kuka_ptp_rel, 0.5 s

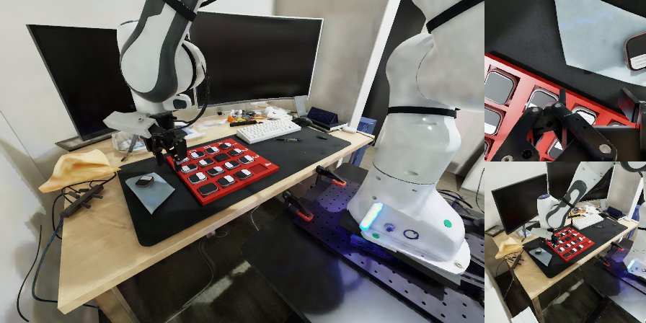R joints 40 24 -9 -122 3 145 99, 490 297 64, 1 -1 -100, 95 33 1, 66. Camera -3 475 368, 61 -60 -52, -70 -72 1

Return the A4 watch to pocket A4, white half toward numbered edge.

PTP_REL {A1 -0.14, A2 7.37, A3 1.33, A4 10.90, A5 -0.43, A6 -3.48, A7 -4.08}
GRIP(66.4)
